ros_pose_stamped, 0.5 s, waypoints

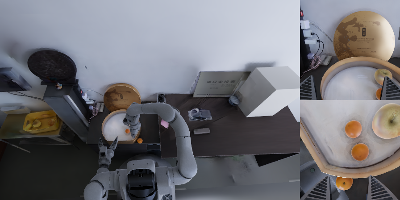R 405 56 116, 0 0 -100, 86 -50 0, 66. L 340 261 220, 93 0 -36, 0 -100 -2, 119. Camera -110 -36 1457, 53 -3 -84, -6 -100 0
right_pose: {position: {x: 0.4047, y: 0.0556, z: 0.1163}, orientation: {x: -0.867, y: -0.499, z: 0.000, w: 0.000}}
right_gripper: {position: 0.0662}
left_pose: {position: {x: 0.3404, y: 0.2613, z: 0.2202}, orientation: {x: -0.824, y: 0.006, z: -0.567, w: 0.005}}
left_gripper: {position: 0.1190}

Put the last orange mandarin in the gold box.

right_pose: {position: {x: 0.3776, y: 0.0349, z: 0.0930}, orientation: {x: -0.867, y: -0.498, z: 0.000, w: -0.001}}
right_gripper: {position: 0.0702}
